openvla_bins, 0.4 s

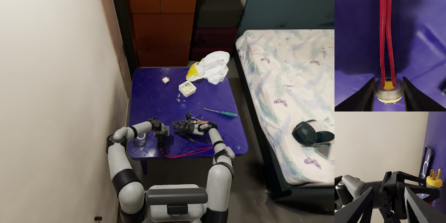R 41 89 1248, -98 -20 -2, -12 48 87, 39. L -40 151 1295, -3 33 94, -100 -1 -3, 34. Camera 1211, 1 -53 -85

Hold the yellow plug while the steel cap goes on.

130 127 127 128 128 128 114 127 131 133 128 128 124 0
